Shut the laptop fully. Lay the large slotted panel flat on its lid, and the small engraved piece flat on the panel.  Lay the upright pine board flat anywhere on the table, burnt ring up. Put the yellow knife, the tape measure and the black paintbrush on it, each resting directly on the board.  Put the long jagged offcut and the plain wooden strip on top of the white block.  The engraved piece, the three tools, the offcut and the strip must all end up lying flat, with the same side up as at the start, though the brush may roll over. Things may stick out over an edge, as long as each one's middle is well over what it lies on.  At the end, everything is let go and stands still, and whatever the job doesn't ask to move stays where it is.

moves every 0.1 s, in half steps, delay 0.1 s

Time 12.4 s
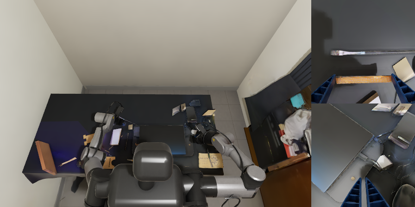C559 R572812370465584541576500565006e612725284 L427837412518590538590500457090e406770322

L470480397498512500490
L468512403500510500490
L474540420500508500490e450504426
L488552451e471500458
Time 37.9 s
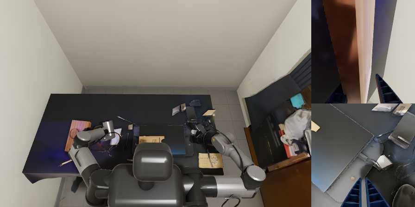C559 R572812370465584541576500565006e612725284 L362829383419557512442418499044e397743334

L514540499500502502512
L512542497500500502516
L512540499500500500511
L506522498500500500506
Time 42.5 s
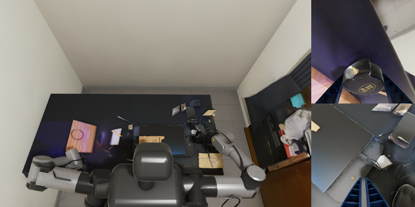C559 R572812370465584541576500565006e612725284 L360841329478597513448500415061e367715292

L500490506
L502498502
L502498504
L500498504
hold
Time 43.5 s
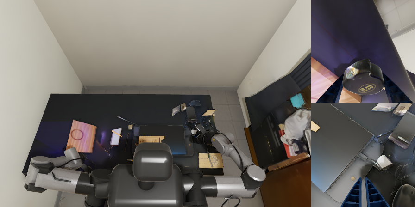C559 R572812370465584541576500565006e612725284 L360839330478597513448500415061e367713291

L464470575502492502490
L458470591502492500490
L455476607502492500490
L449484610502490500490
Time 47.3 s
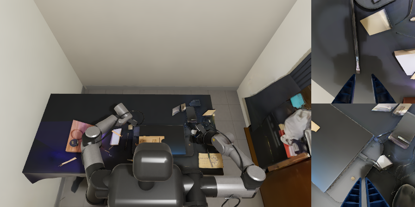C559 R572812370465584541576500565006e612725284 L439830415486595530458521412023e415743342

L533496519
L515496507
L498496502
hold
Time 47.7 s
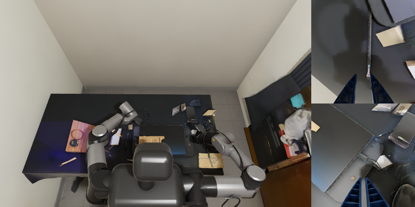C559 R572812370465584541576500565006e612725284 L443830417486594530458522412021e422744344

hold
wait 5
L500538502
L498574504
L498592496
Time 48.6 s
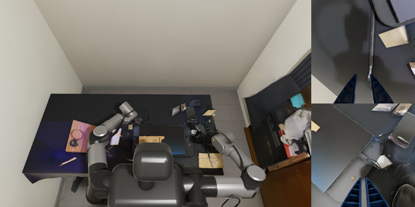C559 R572812370465584541576500565006e612725284 L443836419486594531458523412021e425747343

L496586496
L498552496
L498522494
L500506502
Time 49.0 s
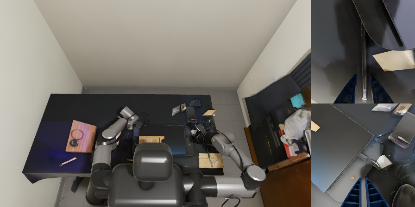C559 R572812370465584541576500565006e612725284 L442847418486594530459522412021e432753342

L502506500
L502504498
L502504500
L500506500
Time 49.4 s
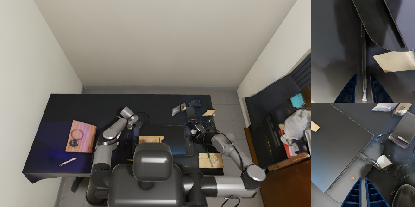C559 R572812370465584541576500565006e612725284 L442847418486594530459522412021e433753342

L502506498
L500504498
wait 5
L500502498500502500490
L500500498500502500490
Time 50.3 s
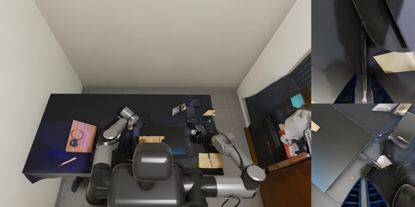C559 R572812370465584541576500565006e612725284 L442848418486594530458522412019e434754341

L500502498500500500483
L498502500500500500488
L500482504
L500466506
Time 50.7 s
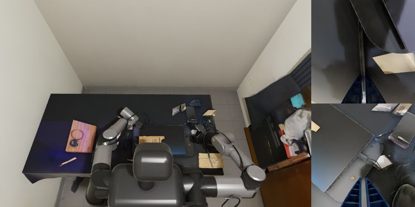C559 R572812370465584541576500565006e612725284 L443848418486594530458522412005e432753342

L497452508
L502450506
L502468504
L502486504
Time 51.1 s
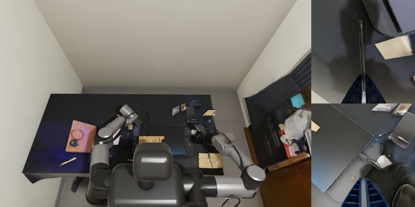C559 R572812370465584541576500565006e612725284 L442840419486594530458522412005e428750343

L500496500
hold
hold
hold
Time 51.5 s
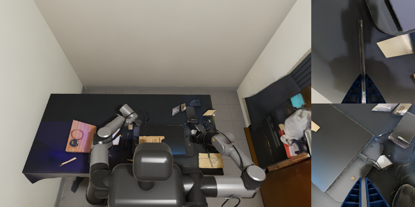C559 R572812370465584541576500565006e612725284 L442840419486594530458522412005e425748343

L477488486498510502496
L456478472498518502496
L418476451496528504496
L405478436492538505496
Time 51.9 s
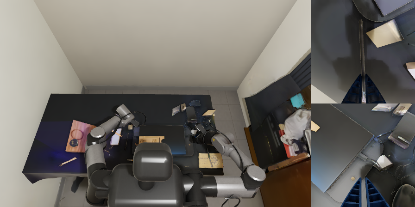C559 R572812370465584541576500565006e612725284 L435835414489595531446521418005e412745339

L386486426491544507496
L384492422494548505496
L376500416493548507496
L378502416493546509496e409470414
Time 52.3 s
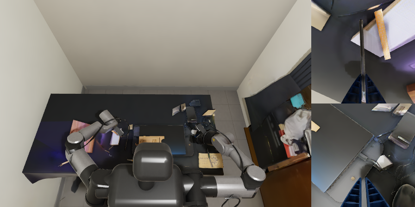C559 R572812370465584541576500565006e612725284 L414833401494596529423514438005e389738329

L384504420493542507496e427472416
L392502425496540506496
L399500432497538508496
L403502434495536508496
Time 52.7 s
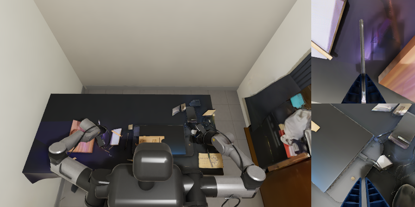C559 R572812370465584541576500565006e612725284 L391833386498596527406507467005e375731313

L413504439497532508497
L414502445499528508496
L428520448498526506497
L431536454498522506497
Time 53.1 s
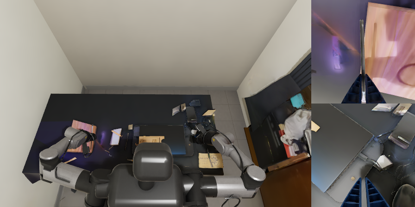C559 R572812370465584541576500565006e612725284 L374833374500596526400502492005e369725303

L460548469498512502497
L483552485
L502536496500500500515
L500516496500500500516
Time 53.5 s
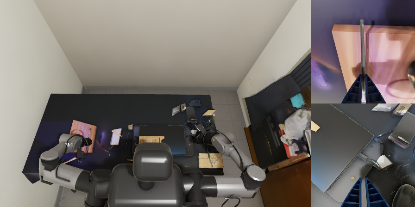C559 R572812370465584541576500565006e612725284 L367843369500597526400500499007e369729302

L500504500500502500512e498510494
hold
hold
hold
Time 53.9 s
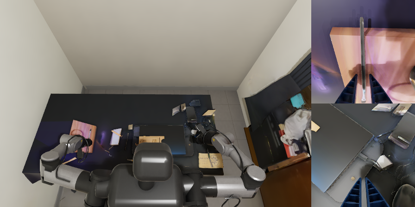C559 R572812370465584541576500565006e612725284 L367843370500597526400500500019e369730301

hold
hold
hold
L508474499
L514448495
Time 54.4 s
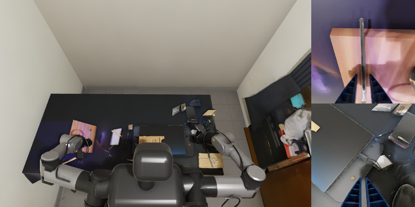C559 R572812370465584541576500565006e612725284 L367843369500597525400500500019e369729301

L553448486498512500500
L594462476494520500500
L623476466492524499500
L627482462494526502500
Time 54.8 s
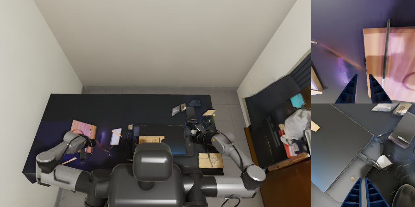C559 R572812370465584541576500565006e612725284 L381834365502597522400500508019e368723300

L632490461494528502505
L634494461494528502505
L635496463494526500506
L635494463492526499500e517556536
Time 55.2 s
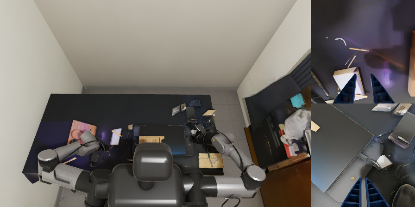C559 R572812370465584541576500565006e612725284 L407832357504598517404499527024e370725303

L635494463492528501505e526568544
L636496461494526502500
L635496463494526502500
L635496463494528502500
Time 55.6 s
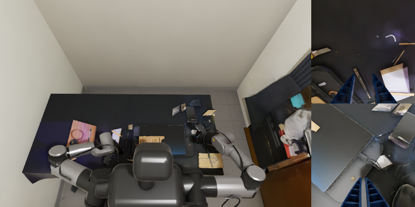C559 R572812370465584541576500565006e612725284 L438832348504599510411500546029e379740315

L636494461494528502505
L636494461494528502505
L633496463496526504506
L632496461496526506500e632514579
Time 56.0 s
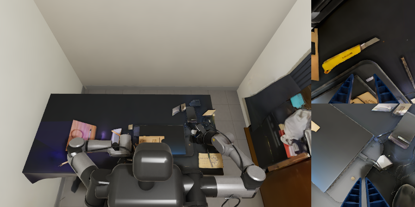C559 R572812370465584541576500565006e612725284 L462831341504600505420500560033e395750329

L632496461496526504505e641494572
L627494466496528506500
L599496472496522504500
L574496480498514502500
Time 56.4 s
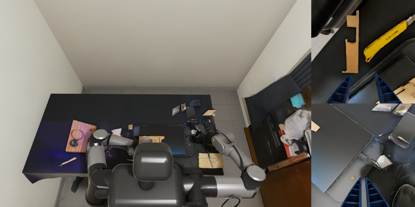C559 R572812370465584541576500565006e612725284 L488830333501600500432501574038e421752341

L533500491500506504500e547478514
L510500497e519476512
L496500506
hold
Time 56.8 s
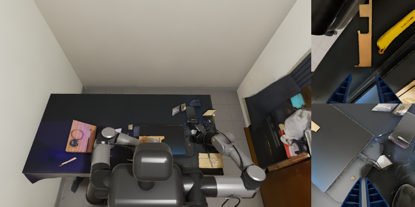C559 R572812370465584541576500565006e612725284 L495830331500600500436500577038e431750343

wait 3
L500520502
L498542502
L496566502
L496580502e512506497
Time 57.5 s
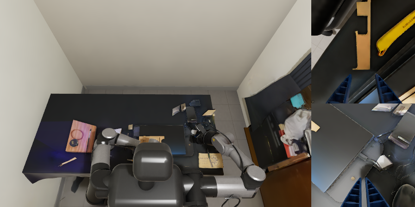C559 R572812370465584541576500565006e612725284 L494836332500600500436500577038e431752342

L494570500e516496501
L494550503
L498526500
L500512496
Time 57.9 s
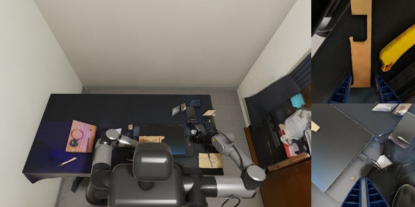C559 R572812370465584541576500565006e612725284 L494848332500600500435500576038e433753342

L502506498
L500506498e507484507
L500504498500500498462e507484507
L500502500500500500462
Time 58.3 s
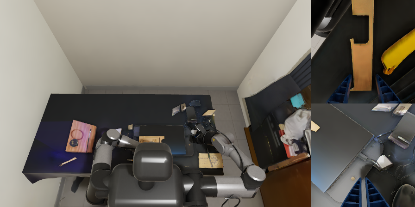C559 R572812370465584541576500565006e612725284 L494849332500600500435500576033e434753342

L500502498500500500473
L500502498500500500473
L498502498500500500473
L498484498
L500466498
L502454502
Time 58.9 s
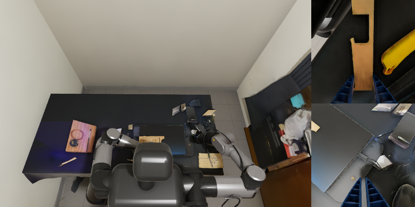C559 R572812370465584541576500565006e612725284 L493847332500600500435500576028e434751343

L502452504
L502472504e503470510
L502490504e505480506
hold
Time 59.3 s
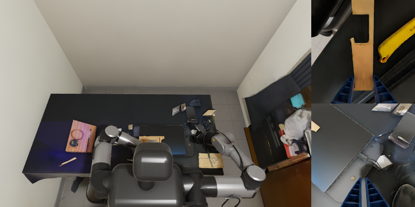C559 R572812370465584541576500565006e612725284 L494840332500600500435500576028e433746344

hold
hold
L479484510500486500490
L458470523500474500490
L428460546500454500490
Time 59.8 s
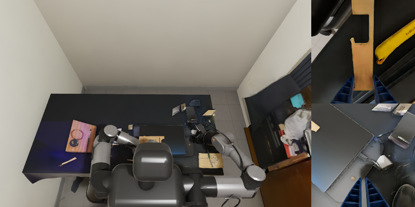C559 R572812370465584541576500565006e612725284 L491838333500600500430500572028e430744345

L407456557500440500490
L394468564500434500490e401452486
L395480562500434500490e408458476
L392490563502434502490
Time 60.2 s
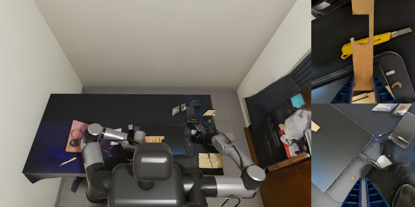C559 R572812370465584541576500565006e612725284 L472831345500600499406501535028e412736343

L395496560500432500490
L393500559500432500490
L390500563500432500490
L393502561500432500490
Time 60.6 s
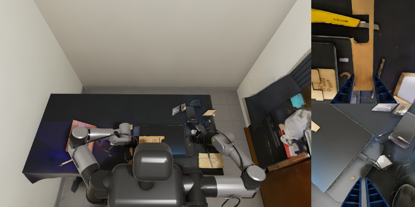C559 R572812370465584541576500565006e612725284 L450830357500600500401500487028e396731336

L392500563500430500490
L393500561500432500490
L393500561500432502490e472510474
L397506558500434502490e482518480
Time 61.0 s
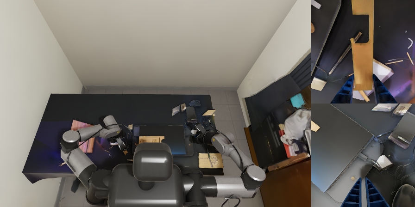C559 R572812370465584541576500565006e612725284 L425830372500600500423500436028e388730329

L403512552500438500490
L433538535500458500490
L462562521500478500490
L490566503498492500490
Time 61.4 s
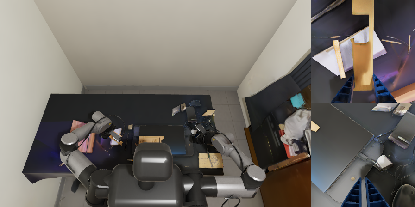C559 R572812370465584541576500565006e612725284 L411835380500600500446500416028e387734328

L494552498
L500530496500500500514
L498514496500500500514
L498504498500500500511
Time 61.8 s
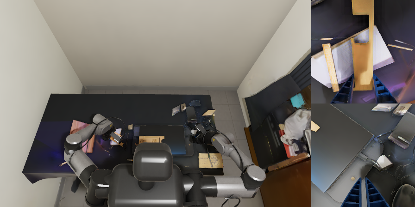C559 R572812370465584541576500565006e612725284 L411844380500600500448500415034e389739329

hold
hold
hold
L504476494
L511448491498498500500
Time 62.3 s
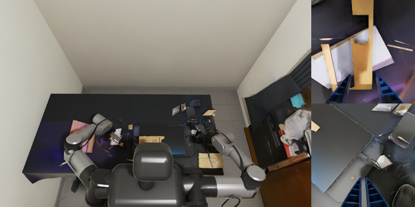C559 R572812370465584541576500565006e612725284 L411843379500600500448500415040e389739329

L547444468498488494500
L581458442497480490500
L601472424495478490500
L605476422495476488500
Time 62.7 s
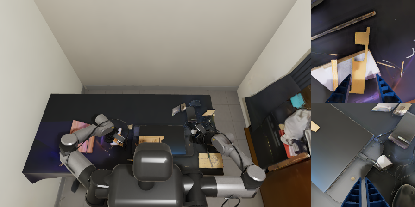C559 R572812370465584541576500565006e612725284 L425834368506600497461500408040e385734327

L605484418495478486496e495514492
L603488420497478488500e498524494
L601494418495478488494
L601492422497480488500
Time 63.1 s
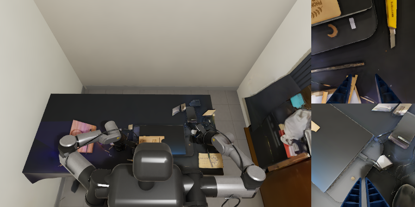C559 R572812370465584541576500565006e612725284 L444831354514599496477500403037e385736326

L596492426499480488495
L594492425499482486500
L575496438497484490500
L558496449499488492500
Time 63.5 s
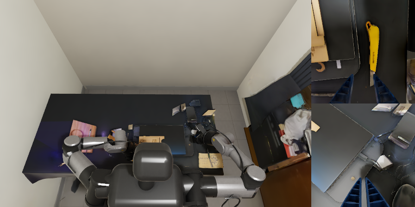C559 R572812370465584541576500565006e612725284 L465830338524597498495500400032e388742327

L530498474500494496500e508528497
L509500489e502516496
hold
hold
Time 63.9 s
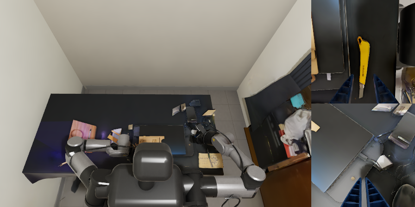C559 R572812370465584541576500565006e612725284 L468830334526597499497500400032e390746327

hold
L506522498
L514546497
L519570490
L519582490498502500500
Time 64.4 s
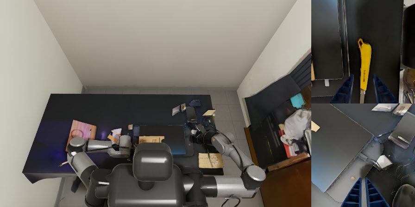C559 R572812370465584541576500565006e612725284 L470836335526597500497501400032e392750327

L511570491
L504550494
L500524498500500500469
L500508496500500500469e501512492
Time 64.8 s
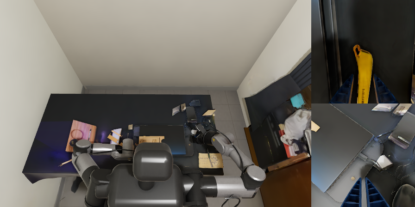C559 R572812370465584541576500565006e612725284 L473848334526596499496500400025e395757326

L500502498500500500483e500510494
L500500498498500500489
L500500498500500500490
L500500500500500500490
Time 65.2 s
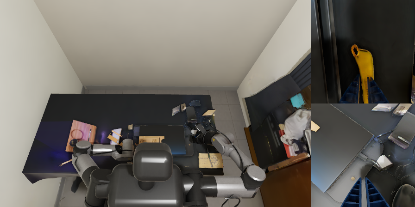C559 R572812370465584541576500565006e612725284 L473848334526596499497500400011e395758325

L500482498
L500464498
L502454504
L500454506
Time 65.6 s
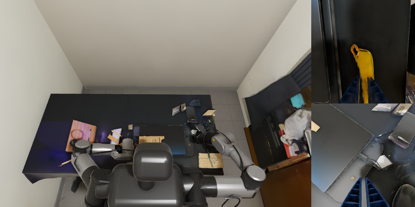C559 R572812370465584541576500565006e612725284 L473844333526596498496499400011e395756326

L500472506
L500490504
hold
hold
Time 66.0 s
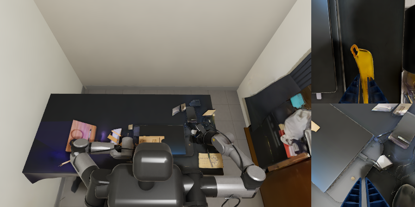C559 R572812370465584541576500565006e612725284 L473840333526596498496500400011e393754326

hold
L473490514500488502490
L448478524500478500490
L413474537500466500490
L390472545500456500490
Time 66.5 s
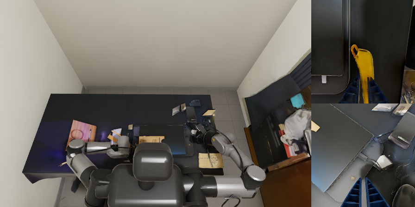C559 R572812370465584541576500565006e612725284 L465837337526597501507499400011e388749323

L377482552502452502490
L375490552502452500490
L374496550500452500490e453458434
L369500552500450502490e465464441
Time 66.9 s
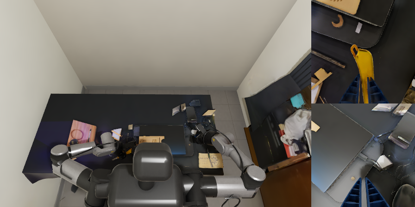C559 R572812370465584541576500565006e612725284 L441833347524596510540500408011e375737312

L373502552500450500491
L371500552500450500491
L371500552500450500491
L371500552500450502491
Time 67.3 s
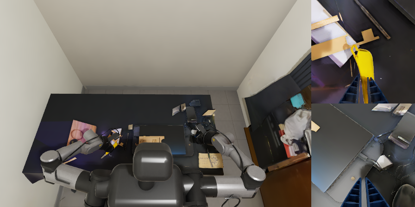C559 R572812370465584541576500565006e612725284 L415833358519596518570499428011e369730303

L373500554500450502491
L375500554502452500491
L373500552502452500491
L373500552500450500491e504530504
